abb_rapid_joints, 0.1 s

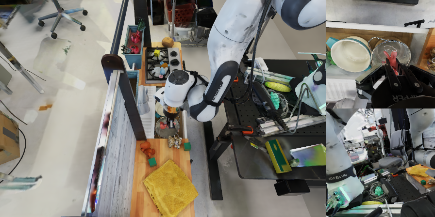R joints 4 63 0 -105 -5 173 2, 583 49 2, 7 1 -100, -11 99 0, 21. Camera 589 478 815, 3 -54 -84, -100 -5 0
MoveAbsJ [3.6,63.1,0.2,-105.3,-5.0,172.8,2.2], vmax, fine, tool0;
g_MoveTo 20.6;

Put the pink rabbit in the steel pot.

MoveAbsJ [3.4,71.4,0.3,-98.0,-4.4,173.5,2.8], vmax, fine, tool0;
g_MoveTo 0.2;
